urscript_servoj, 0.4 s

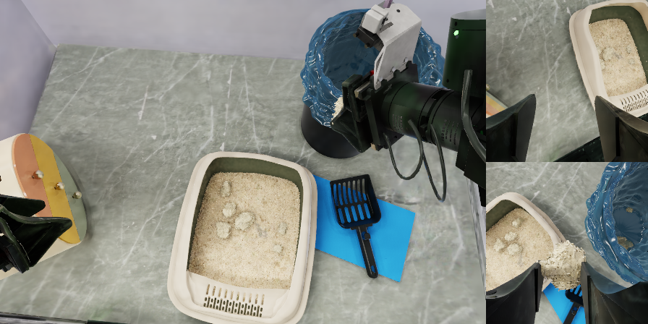R joints 17 101 124 -65 -19 -16, 393 -137 350, 56 52 -64, 67 -74 -1, 38. L joints 24 55 73 -65 46 20, 227 281 308, 73 -47 -50, -38 -88 27, 59. Camera 156 -5 770, 34 3 -94, 8 -100 0
servoj([0.2939, 1.7677, 2.1569, -1.1365, -0.3394, -0.2832]) # right
rq_move(142) # right
servoj([0.4174, 0.9645, 1.2704, -1.1283, 0.8024, 0.3550]) # left
rq_move(79) # left

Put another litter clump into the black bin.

servoj([0.1179, 1.8395, 2.2161, -0.9917, -0.5426, -0.3544]) # right
rq_move(255) # right
rq_move(78) # left
